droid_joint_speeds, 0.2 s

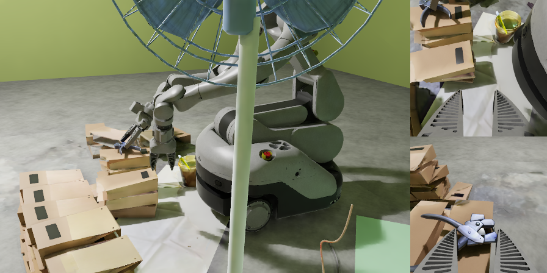R joints -46 -27 -2 -87 23 -47 5, 626 -353 267, 68 5 -73, 8 -100 0, 83. L joints -8 30 82 -65 -9 12 -60, 526 34 285, -5 -41 -91, -98 21 -4, 68. Camera 834 1425 936, -32 -88 -34, -94 34 0

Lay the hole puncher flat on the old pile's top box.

[0.02, 0.00, -0.05, 0.06, -0.04, 0.05, 0.00, 0.40, 0.00, 0.00, 0.00, 0.00, 0.00, 0.00, 0.00, 0.42]
